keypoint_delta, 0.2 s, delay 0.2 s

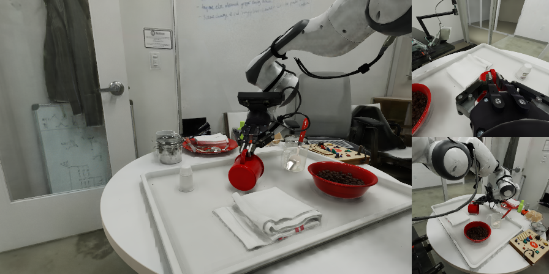R 112 200 601, -38 43 -82, -90 2 43, 13. Camera 311, 0 25 97, 100 1 0

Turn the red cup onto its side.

R494502500485496505504496498
